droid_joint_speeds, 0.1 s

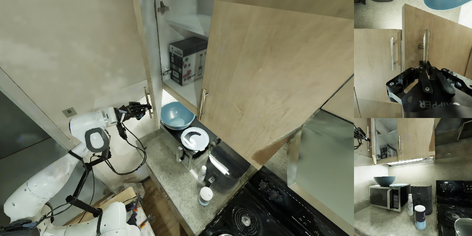R joints -24 -65 43 -129 3 155 35, 413 290 718, 99 -10 -12, 10 100 -2, 13. Camera 201 -239 1208, 41 55 -72, 80 -60 0

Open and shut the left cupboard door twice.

[0.00, 0.00, -0.01, 0.01, 0.00, -0.03, 0.00, 1.00]
